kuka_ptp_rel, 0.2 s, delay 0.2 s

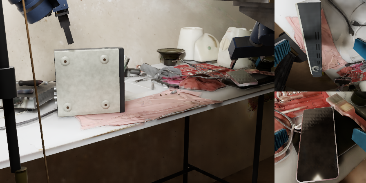R joints 101 -92 24 110 -44 -119 -105, 332 -335 85, 60 -44 -67, -54 -84 7, 91. L joints -152 -62 139 -93 -77 108 -117, 441 344 237, -8 -23 -97, 89 -45 4, 92. Camera -616 924 394, 76 -60 -26, -62 -79 0

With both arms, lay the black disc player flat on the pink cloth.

R: GRIP(92.0)
L: PTP_REL {A1 -0.07, A2 0.08, A3 0.07, A4 0.13, A5 -0.15, A6 -0.02, A7 0.04}
